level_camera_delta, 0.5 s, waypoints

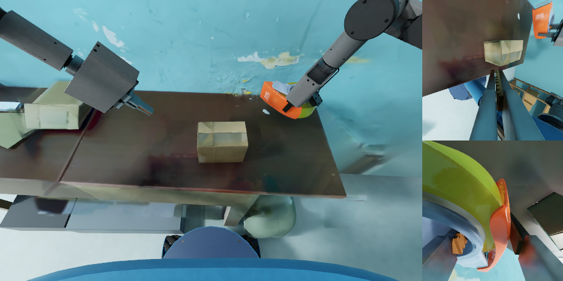R 244 413 397, -16 98 14, -69 -1 -73, 38. L -155 333 304, 64 77 0, 77 -64 -2, 0. Base. Head 0 57. Camera 545, 0 84 54, 100 0 0

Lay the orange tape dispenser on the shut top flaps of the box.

R500491499500500499462 L500500500500501500500 B500500500 E500499
